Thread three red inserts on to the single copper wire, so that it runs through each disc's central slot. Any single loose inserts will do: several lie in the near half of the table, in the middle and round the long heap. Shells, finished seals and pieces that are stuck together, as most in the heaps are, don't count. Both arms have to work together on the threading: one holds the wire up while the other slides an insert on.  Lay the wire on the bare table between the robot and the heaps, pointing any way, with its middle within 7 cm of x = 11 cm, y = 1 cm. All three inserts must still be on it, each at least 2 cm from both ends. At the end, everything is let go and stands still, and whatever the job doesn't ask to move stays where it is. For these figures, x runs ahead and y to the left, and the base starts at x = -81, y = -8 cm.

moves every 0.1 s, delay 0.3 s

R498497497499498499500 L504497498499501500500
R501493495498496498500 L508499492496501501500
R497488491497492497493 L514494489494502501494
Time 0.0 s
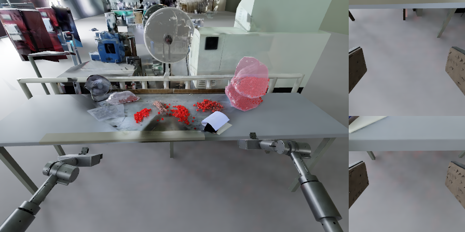C535 R600662422498565576600500503078e610626274 L393671403500565576600499501078e388628255 E500536

R494484488496488497493 L520489486493503501494
R493481486495487496493 L524487485492503502493
R492480484494486496494 L525486484491503502494
R491480484494485496492 L526485484491504501492
R491479485495486495494 L526485484492504501494
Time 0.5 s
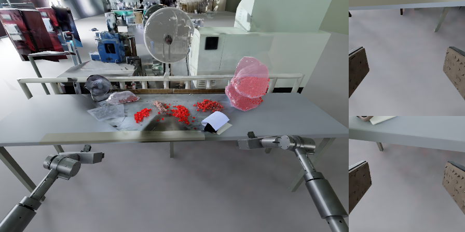C535 R594657415487572568597496522068e615625276 L401665399502572569600500497070e389628258 E500536

R490479485495486495493 L526485483492504502493
R490479485494485496494 L526485483491504502494
R491479485494485496493 L526484484491504501493
R490479486495486496494 L526484485491503501494
R489479486495486496492 L526484485491503502492
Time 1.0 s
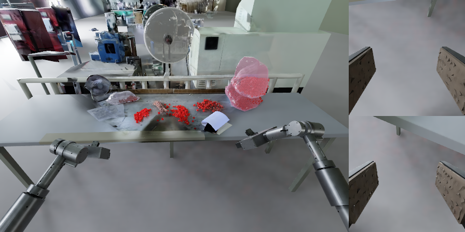C535 R586647405475581553586494551056e623622283 L415655391504582557600502490058e393627266 E500536

R490479485495485496494 L526483484492504502494
R490479485495485496493 L526483484492504501493
R489479485494486495494 L526484484491504501494
R489479486494486495492 L526484484491504502493
R489478486495485496494 L526483485492504502494
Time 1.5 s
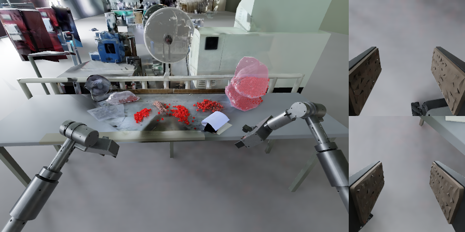C535 R578637395468588535567495574042e626616295 L429645384506590543599501483045e399625279 E500536

R489480487495486497494 L524484486492503502493
R490481488495488497495 L522486486493503502494
R494486492497491497500 L516490489495503501500
R497490496499494498500 L510494492496501501500
R500494499 L504499495
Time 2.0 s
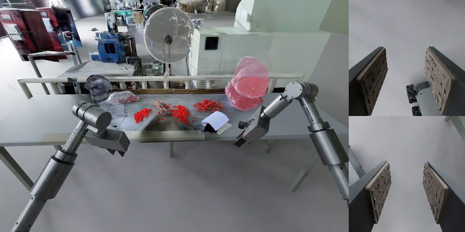C535 R570627386468593515544501590031e625609306 L443635377507595530597500476035e407621290 E500536

R503497501 L500502498e496499502
R504499502 L499503498e495500501
R503499502 L498503497
R503498501 L499503497
R503498502 L499503498
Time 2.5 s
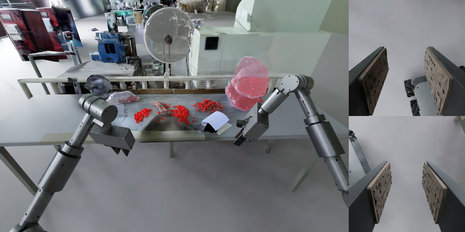C535 R569625385469594512538501592030e624607310 L446633375507596527597500475034e410619294 E500536

R502499502 L499502498
hold
hold
hold
hold
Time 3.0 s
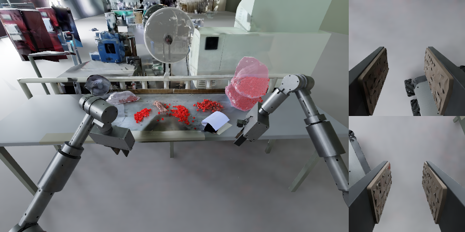C535 R569624385469594512539501592030e624607311 L446633375507596527597500475034e409619294 E500536

B505501499
B510502499
B514504500
B517505500
B518505500
B518505500
B518505500
B518505500
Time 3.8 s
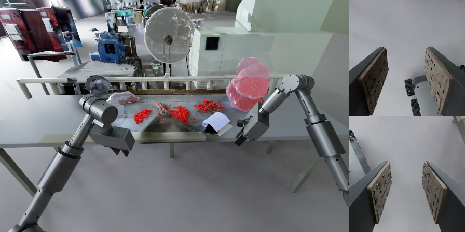C535 R568622383469594513541501591030e621604307 L444631376507596526596500473034e406616296 E500536

B517505500
B517505500
B517505500
B518505500
B518505500
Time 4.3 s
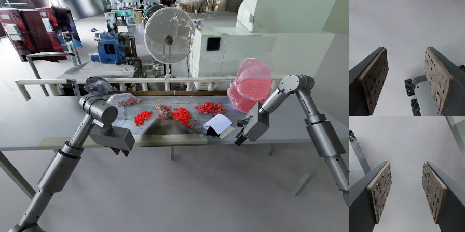C535 R567627382469594513541501591030e620609306 L444636375507596526596500473034e405621294 E500536

B518505500
B518505500
B517505500
B517505500
B517505500
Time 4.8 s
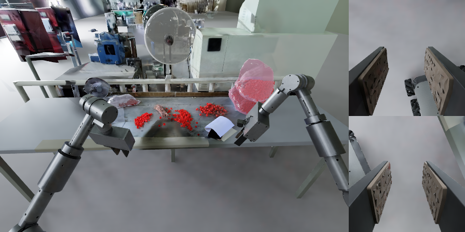C535 R569626381469594512540501592030e623608305 L445635372507596526597500474034e408621291 E500536

B518505500
B518505500
B518505500
B518505500
B517505500
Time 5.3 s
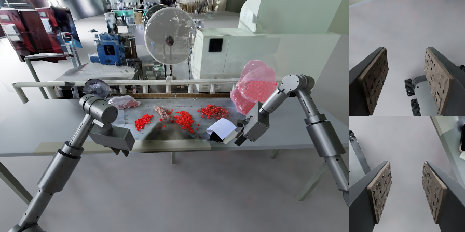C536 R568631380469594512539501592030e623613305 L445640371507596526597500474034e408626290 E500536

B517505500
B517505500
B518505500
B518505500
B518505500
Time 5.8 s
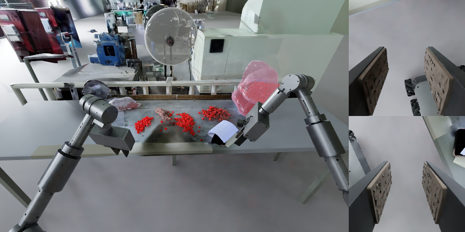C535 R571622384469594513540501592030e625605308 L448632375507596526596500473034e410617295 E500536

B518505500
B517505500
B517505500
B517505500
B517505500
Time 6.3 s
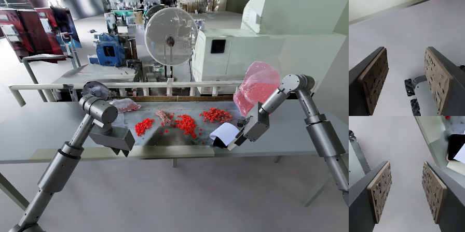C535 R569622384469594512540501592030e623604308 L446631375507596526596500474034e408616295 E500536

B518505500
B518505500
B518505500
B518505500
B517505500
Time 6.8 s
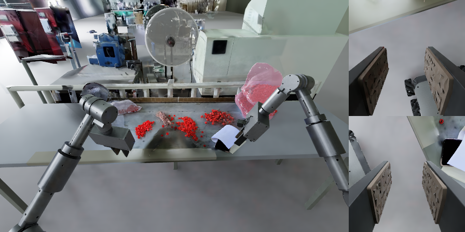C536 R569627381469594513541501591030e622609305 L445636374507596526596500473034e407622293 E500536

B517505500
B517505500
B518505500
B518505500
B518505500
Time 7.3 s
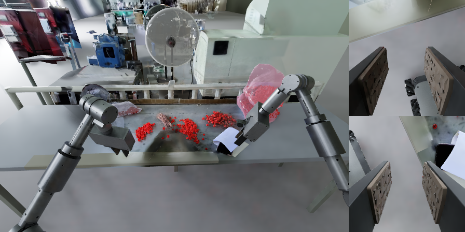C535 R568626383469594512539501592030e623608308 L445635373507596526597500475034e408620292 E500536

B518505500
B517505500
B517505500
B517505500
B518505500
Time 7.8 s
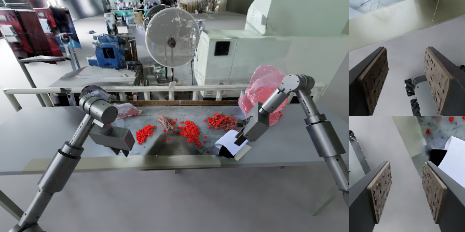C535 R568625383469594512539501592030e623607308 L445634373507596526597500475034e408620292 E500536

B518505500
B518505500
B518505500
B517505500
B517505500
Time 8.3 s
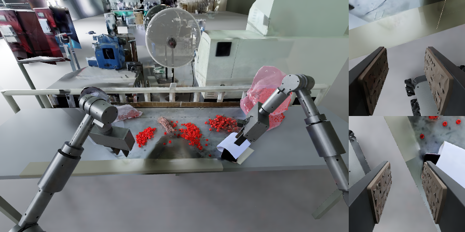C535 R568624382469594512539501592030e623606307 L445633372507596526597500475034e408619291 E500536

B517505500
B518505500
B518505500
B518505500
B518505500
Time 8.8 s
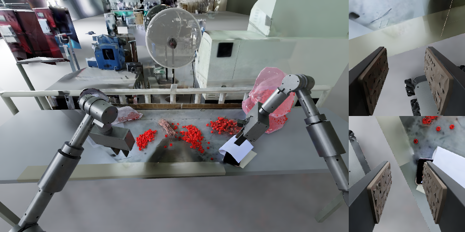C536 R569629382469594512538501593030e624611308 L445638370507596526597500476034e410624289 E500536

B517505500
B517505500
B517505500
B518505500
B518505500
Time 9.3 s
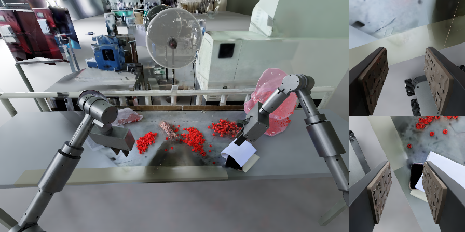C535 R568626384469594512539501592030e623608308 L445635374507596526597500474034e407621294 E500536

B518505500
B518505500
B517505500
B517505500
B517505500
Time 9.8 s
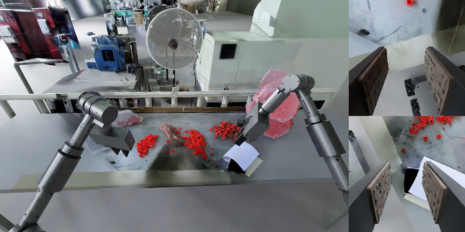C535 R569628381469594512539501592030e624610306 L446637372507596526597500474034e409623291 E500536

B518505500
B518505500
B518505500
B518505500
B517504500
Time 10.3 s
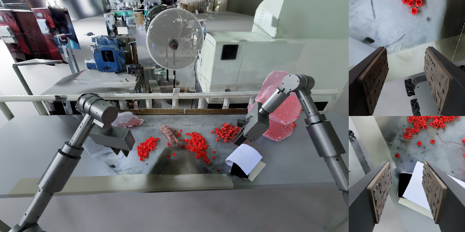C535 R568626381469594512539501592030e623609306 L445636371507596526597500475034e408621290 E500536

B517505500
B517505500
B518505500
B518505500
B518505500
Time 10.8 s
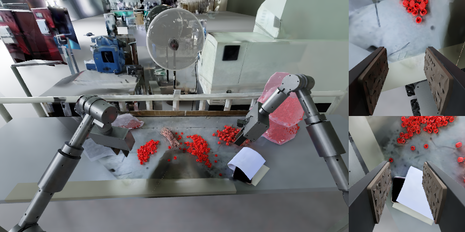C535 R569626383469594512539501592030e623608308 L446635373507596526597500474034e408621293 E500536

B518505500
B517505500
B517505500
B517505500
B518505500
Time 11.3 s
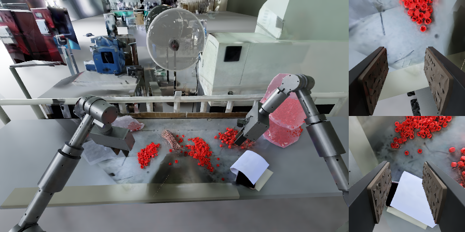C536 R571628380469594512539501592030e625610305 L448637371507596526597500474034e410622290 E500536

B513504500
B508502500
hold
hold
hold
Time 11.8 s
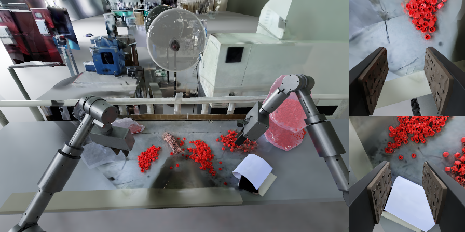C535 R569629380469594512539501592030e624611304 L446638371507596526597500474034e409623290 E500536

hold
L505503498
L510505496
L512507495499501500500
L513507495498502500500
L513507495498502501500
L513507495498502501500e498498503
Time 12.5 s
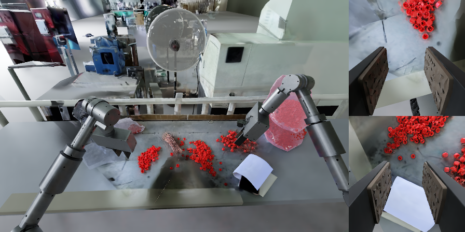C535 R570629380469594512539501592030e624611304 L449640369507597525596500473034e410624289 E500536

L513507495498503501500e497498504
L512507495498503501500
L512507495498502501500
L512507495498502501500
L513507495498502501500
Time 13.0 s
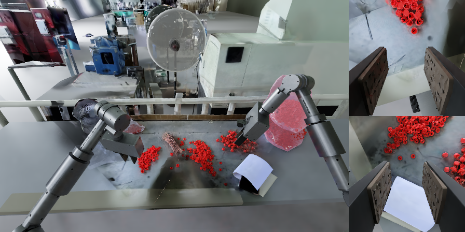C535 R570629380469594512539501592030e624611304 L455644366506598521595501470034e411623289 E500536

L513507495498502501500e499497505
L513507495498503501500e497497506
L513507495498503501500
L513507495497502501500
L513507495497502501500
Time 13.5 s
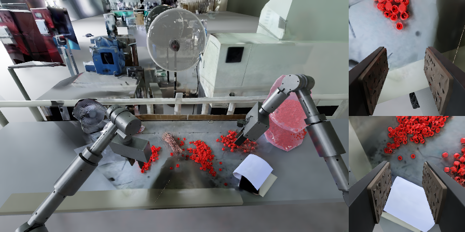C535 R570629380469594512539501592030e624611304 L463648363505599516594501465034e413622290 E500536

L513506495498503500500
L513506495498503500500e498497506
L513507495498502501500e498496508
L512507495498502501500
L513507495498503501500
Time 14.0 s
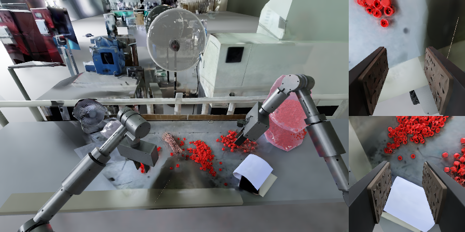C535 R570629380469594512539501592030e624611304 L470652360505599511592500461034e416621291 E500536

L513507495498503501500
L513507494498502501500
L513507495498502501500e501495508
L514507495498503501500e499494510
L512506496498503501500
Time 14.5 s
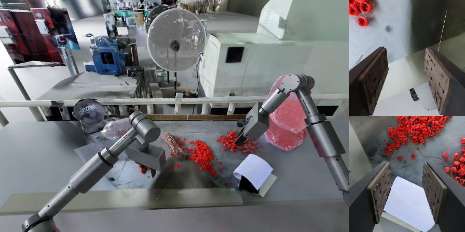C535 R570629380469594512539501592030e624611304 L476656358503600508591501458034e417620294 E500536

L512506495498502501500
L513507495498502501500
L514507495498502501500
L513506495498502501500e502494508
L513507495498502500500e499494509
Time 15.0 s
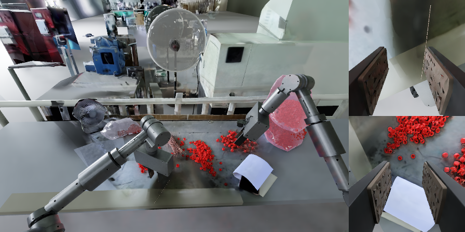C535 R570629380469594512539501592030e624611304 L483660355501600503588501453034e419617296 E500536

L511508496
L506504498
L504505499
L505508498
L505507498e496497505
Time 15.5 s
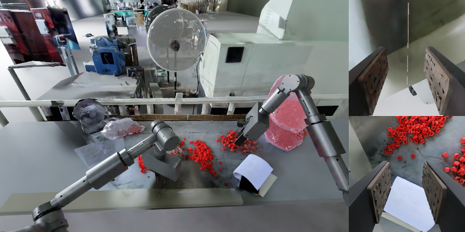C535 R570629380469594512539501592030e624611304 L489664352501600501587500451034e421616298 E500536

L503504499e494496508
L500504500
L500505500
L500505500
L501505500
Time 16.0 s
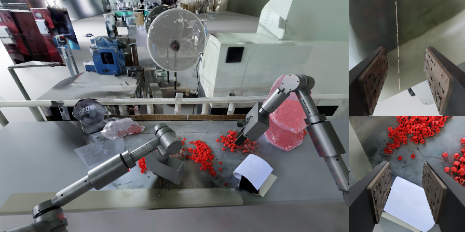C535 R570629380469594512539501592030e624611304 L492667351501600501587500451034e421615299 E500536

L501505499
L500503500e495496506
Le495496507
hold
hold
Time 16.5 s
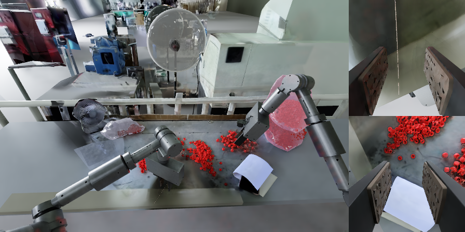C535 R570629380469594512539501592030e624611304 L492670351501600500587499451034e420615299 E500536

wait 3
L499501499
L498502499
L497502499500501500495
L497502499500501500495
L497503499
L497503499
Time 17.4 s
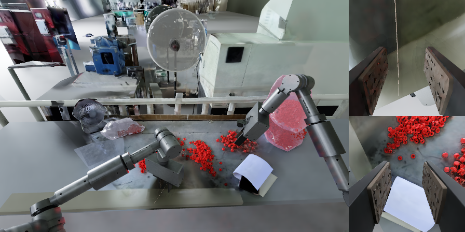C535 R570629380469594512539501592030e624611304 L491670351501600500587500451031e418615300 E500536

L497503498e494498504
L497502499e493498504
L496502500500500501494
L497503499500500500494
L497503499
